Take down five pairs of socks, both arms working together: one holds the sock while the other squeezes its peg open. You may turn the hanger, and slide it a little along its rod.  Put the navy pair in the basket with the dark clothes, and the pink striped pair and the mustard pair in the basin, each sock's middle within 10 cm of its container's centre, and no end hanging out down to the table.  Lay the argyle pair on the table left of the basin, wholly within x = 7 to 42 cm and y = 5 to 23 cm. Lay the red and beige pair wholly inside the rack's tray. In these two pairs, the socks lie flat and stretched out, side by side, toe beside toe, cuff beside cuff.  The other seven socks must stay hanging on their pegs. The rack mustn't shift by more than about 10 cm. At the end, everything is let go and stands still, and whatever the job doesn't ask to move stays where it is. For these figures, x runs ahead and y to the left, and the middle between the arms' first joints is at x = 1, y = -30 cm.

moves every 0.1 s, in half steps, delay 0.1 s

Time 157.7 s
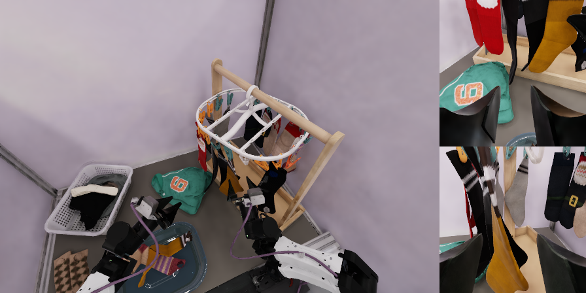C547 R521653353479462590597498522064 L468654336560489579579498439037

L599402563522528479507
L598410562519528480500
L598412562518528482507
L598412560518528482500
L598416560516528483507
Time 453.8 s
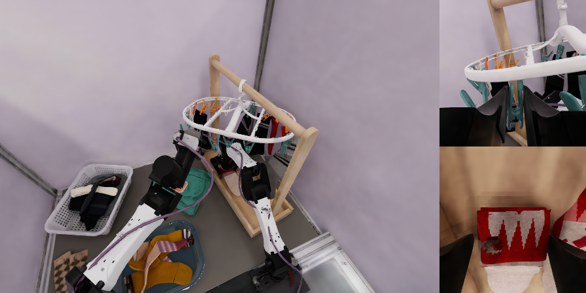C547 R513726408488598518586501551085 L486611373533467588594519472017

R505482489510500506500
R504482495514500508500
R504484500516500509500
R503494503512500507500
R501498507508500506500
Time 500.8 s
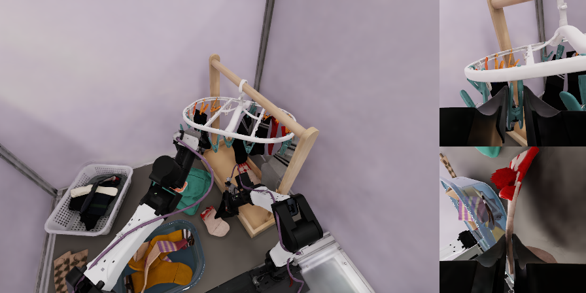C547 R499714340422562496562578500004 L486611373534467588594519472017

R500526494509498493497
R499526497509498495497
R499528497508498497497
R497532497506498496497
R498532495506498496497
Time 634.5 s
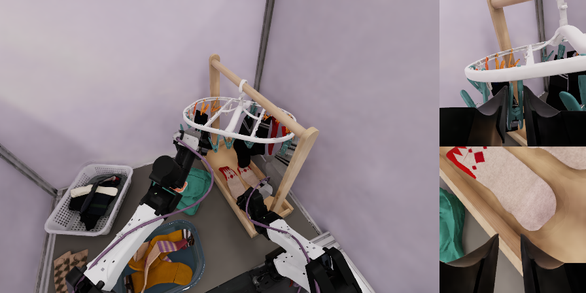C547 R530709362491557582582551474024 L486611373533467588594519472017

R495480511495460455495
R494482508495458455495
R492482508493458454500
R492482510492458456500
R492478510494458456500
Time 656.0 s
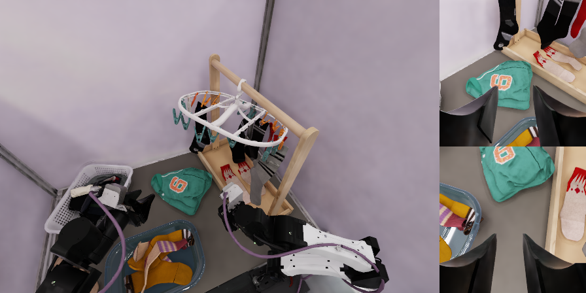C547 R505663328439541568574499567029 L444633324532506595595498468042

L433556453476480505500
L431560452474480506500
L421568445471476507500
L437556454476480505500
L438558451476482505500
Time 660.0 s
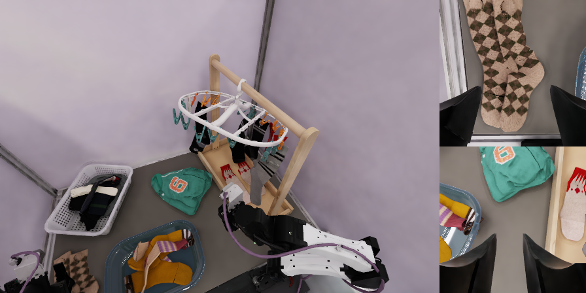C547 R505663328439541568574499567029 L370694273478578559593498537086

L499514487
L501512487
L503512488
L505512489
L504510491
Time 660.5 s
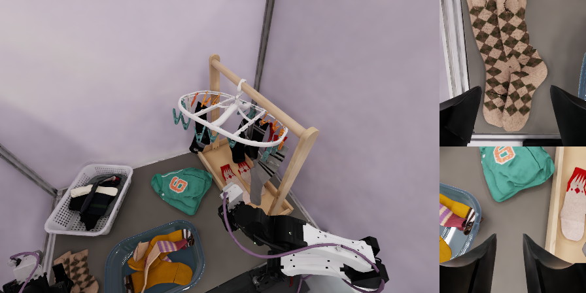C547 R505663328439541568574499567029 L369695272477578558592499538086

L503508493
L502504494
L503504497
L504502500
L504502500
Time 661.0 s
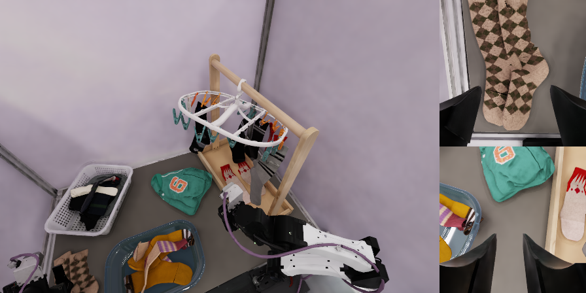C547 R505663328439541568574499567029 L370695271477579557592499539086

L504502500
L504502500
L504502500
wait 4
L476512512497500503477
L450524522494500508477
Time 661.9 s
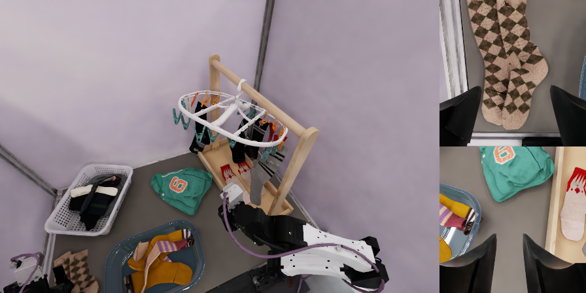C547 R505663328439541568574499567029 L370696271478579557592498539080

L437526526494500510483
L420524536495500517475
L411518541494500524476
L414512540496500524483
L406508543496500526475
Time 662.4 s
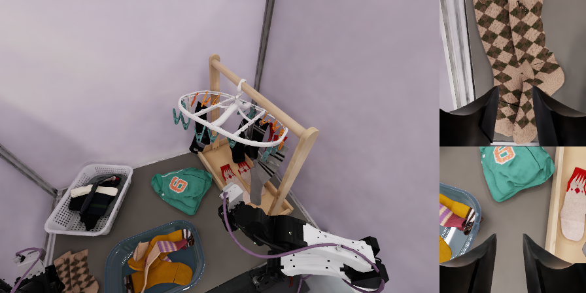C547 R505663328439541568574499567029 L361706275478584549592501539039

L396500546498500532476
L398494547498502530483
L398496548500502530484
L403496546500502530485
L415492543501502529491
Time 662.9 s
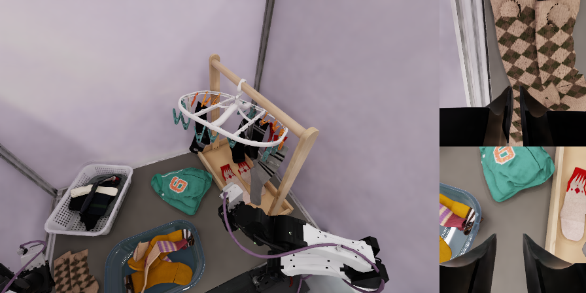C547 R505663328439541568574499567029 L348713279473586544592509539000

L430496538503502523500
L439494533506502522500
L446496530508502518500
L454488526508502518500
L460488524506502516500
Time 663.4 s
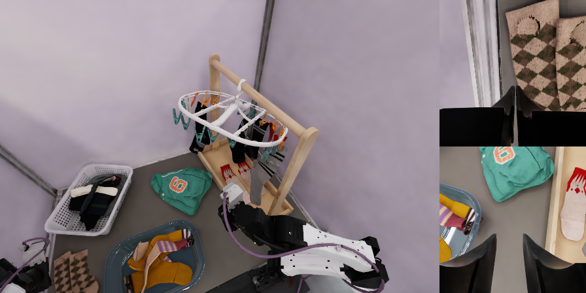C547 R505663328439541568574499567029 L343718281469585542591514539000

L463490521507502514500
L466496520506502511500
L468498519506502511500
L468498519506502511500
L470498520506502511500
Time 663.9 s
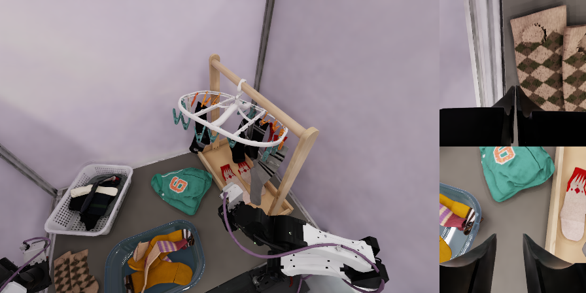C547 R505663328439541568574499567029 L340720283468584543591515539000

L473496517506502511500
L478492517504502510500
L479488513505502509500
L482490512503502508500
L483490510503502508500
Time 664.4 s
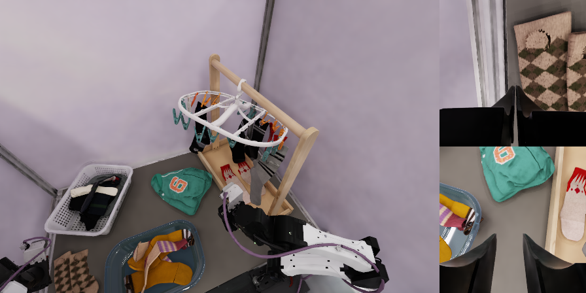C547 R505663328439541568574499567029 L339721284467584544591516539000

L484490513503502508500
L485488511503502508500
L486490507504502506500
L489492506
L492494503
L498494506
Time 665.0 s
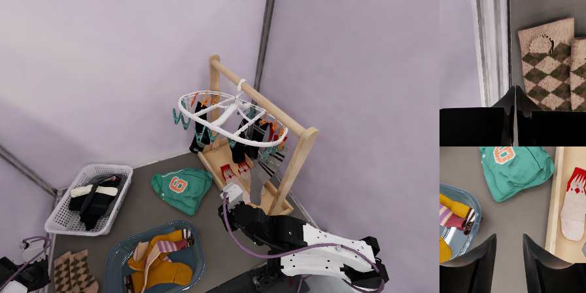C547 R505663328439541568574499567029 L337720284465582545591518538000

L498494504
L498496504
L498496504
L498496504
L498496504
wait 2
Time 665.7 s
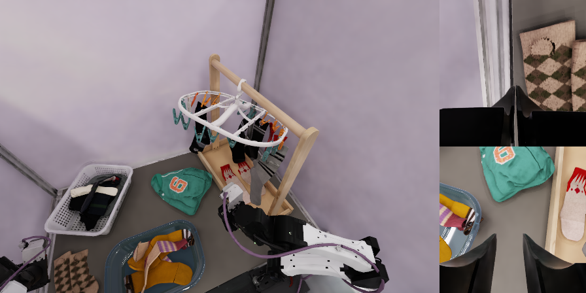C547 R505663328439541568574499567029 L337720285464582545591519538000

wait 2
L503506499
L503512499
L503516499
L503522499
L505526498
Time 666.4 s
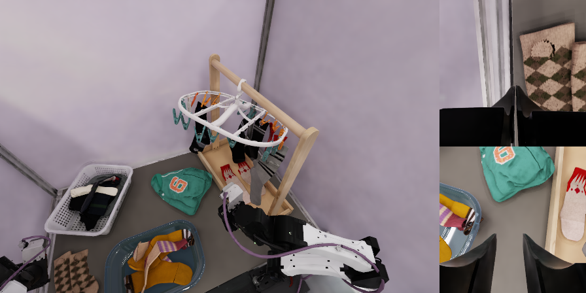C547 R505663328439541568574499567029 L336720286464581546591519537000

L506528496
L509530495
L512536492
L515536491497498497500
L517536490495498496500
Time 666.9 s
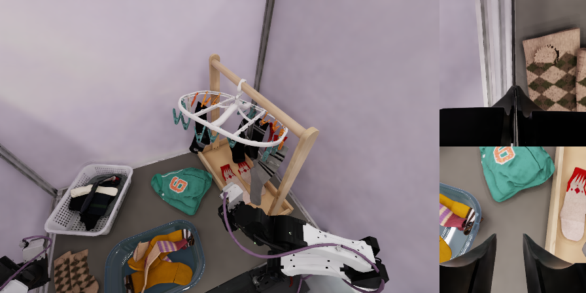C547 R505663328439541568574499567029 L335722286463580547591519538000

L515534491
L513532490
L515532489
L515530489495498496500
L515530489
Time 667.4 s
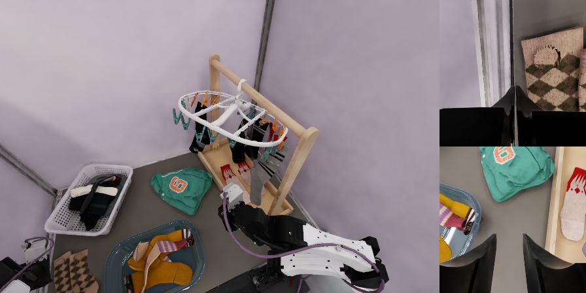C547 R505663328439541568574499567029 L335725286463581547591519538000

L515530489
L515530489
L518530488
L515530489
L516530487
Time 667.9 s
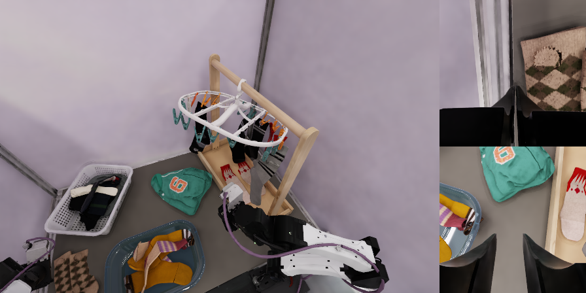C547 R505663328439541568574499567029 L335726286463580547591519538000

L516532487
L518528488
L518524488
L518522488495498496500
L518522488495498496500
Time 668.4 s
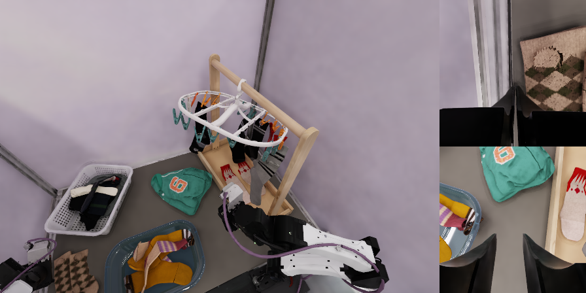C547 R505663328439541568574499567029 L335727286463580547591520538000

L518524488495498496500
L518522488495498496500
L500500500500500500500
L500500500500500500500
hold
hold
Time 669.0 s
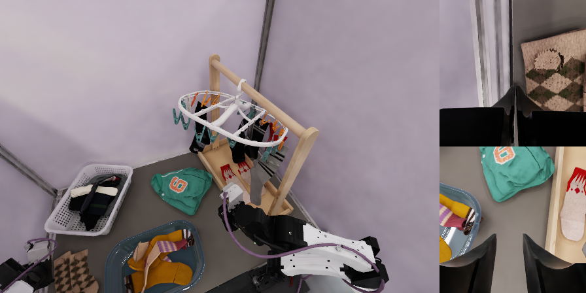C547 R505663328439541568574499567029 L334727287462579548590521538000

L503500497
L507500494497500497500
L510500491
L513500490495498496500
L515500489496498494500
L517500485494498493500
L520500484494498493500
L522500483494496493500
L527500483493496491500
L528500484492496492500
L530500486494496493500
L529500488496496494500
L528500490496496494500
L527498492496496494500
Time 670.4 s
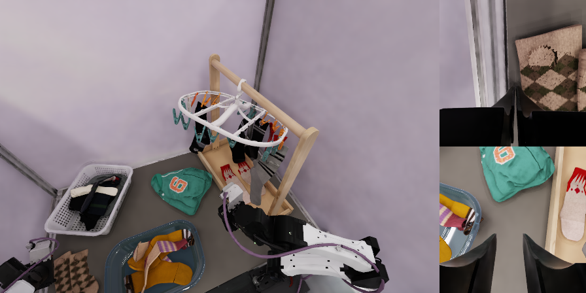C547 R505663328439541568574499567029 L336727287463580547591520537000

L524500490496496494500
L522500490496496494500
L518498488498496495500
L519500486498496495500
L519500486498496495500
L518500488498496495500
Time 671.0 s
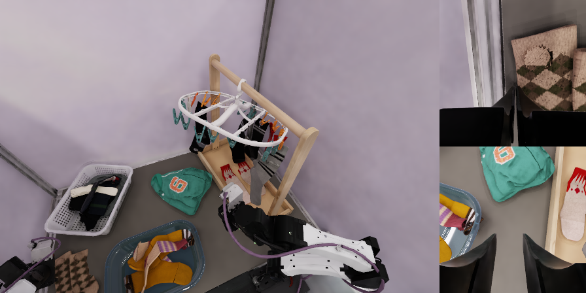C547 R505663328439541568574499567029 L337727287463581546591520537000

L515498491497496497500
L509498493
L504498495
hold
hold
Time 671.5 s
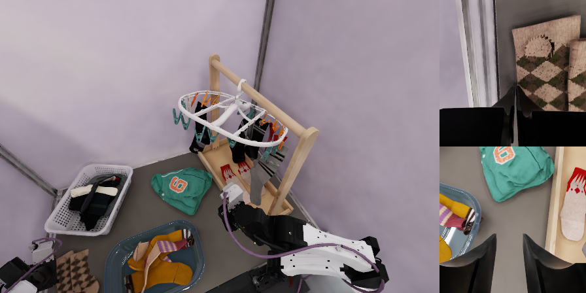C547 R505663328439541568574499567029 L340727285465582544590518539000

L496498500
L496498500
L496498500
L496498500
L497498503
L497498503
L497498503
L497498503
L497498503
L497498503
L497498503
L497498503
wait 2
L496474500503502499500
L492452499503502497500
L502434496506502492500
L512422498506502490500
L544438492510502482500
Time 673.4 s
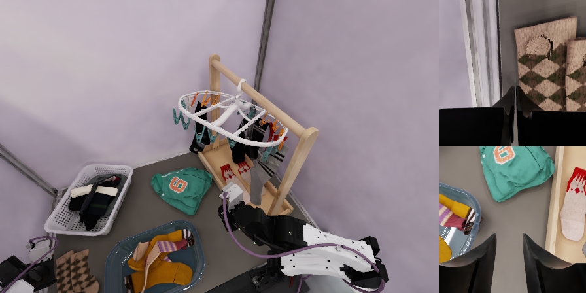C547 R505663328439541568574499567029 L340721286465582545591517539000

L576462488508502475500
L585482488507502473500
L599494487507500468500
L610502485506500466500
L607504488506500466500
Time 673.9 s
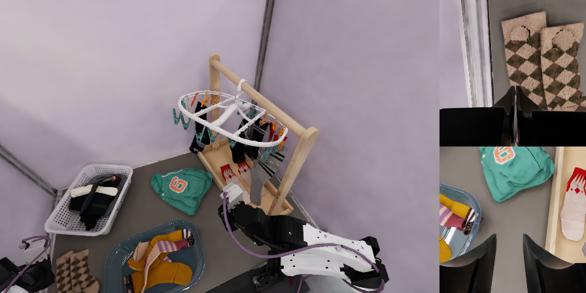C547 R505663328439541568574499567029 L350714284472582549592508539000

L610500491506500466500
L608498491508500466500
L603500491506500466500
L609500489506500466500
L610498490506500464500
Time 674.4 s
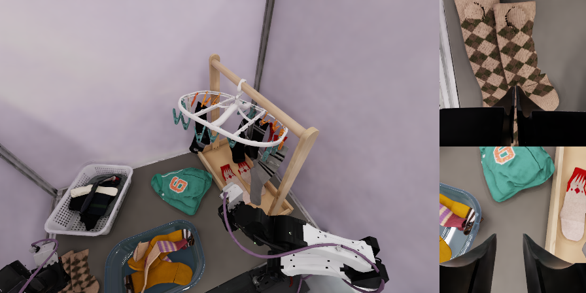C547 R505663328439541568574499567029 L365711283482583553592496539000

L606502490506500466500
L596510488505500467500
L585520488504498469500
L572536489502498470500
L561544489502500475500
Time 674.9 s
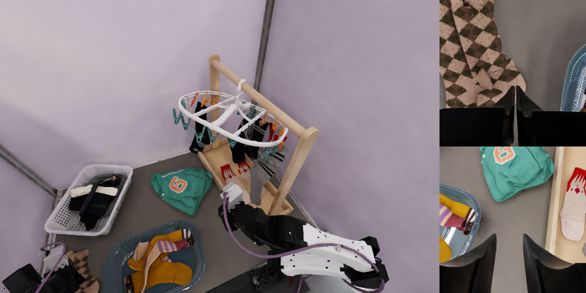C547 R505663328439541568574499567029 L381712281492583556591482538000

L541532495501500481500
L531528498504500484500
L524520506506500490500
L524522506508502490500
L520518504506502492500
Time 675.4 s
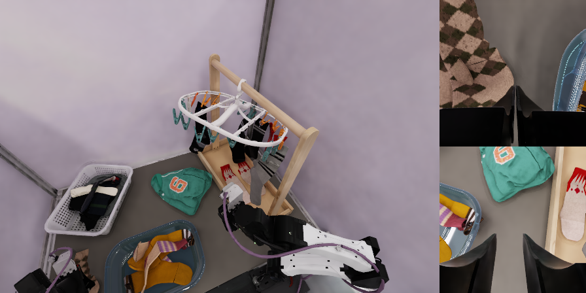C547 R505663328439541568574499567029 L386718279498584555589476539000

L517514507508502492500
L517512507508502492500
L519516506506502492500
L520516504506502492500
L520516504506502492500
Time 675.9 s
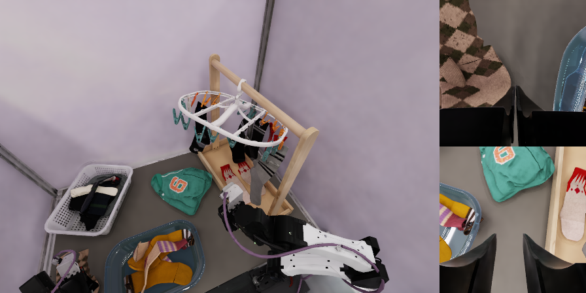C547 R505663328439541568574499567029 L388721279499583556589475539000

L517512505506502492500
L515506506506502492500
L512502507505502493500
L511502505505502493500
L511502505503500493500
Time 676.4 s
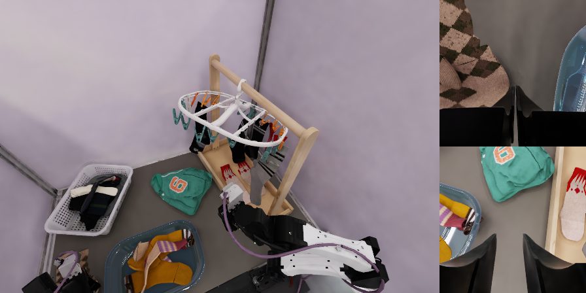C547 R505663328439541568574499567029 L388722279499582557589474539000

L514502504503500493500
L512502503502500494500
L508504501
L504502502
hold
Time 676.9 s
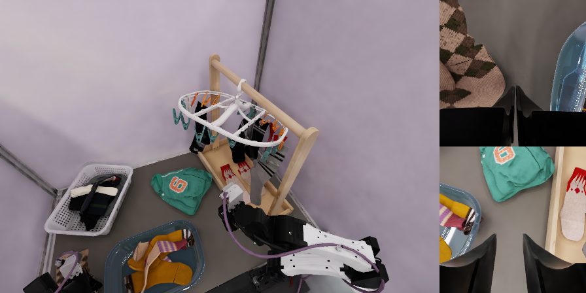C547 R505663328439540568574499567029 L390722279502582558588471538000

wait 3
L498506499502500496500
L498510499501500492500
L496516498502500490500
L495520496503500488500
L493518497506500492500
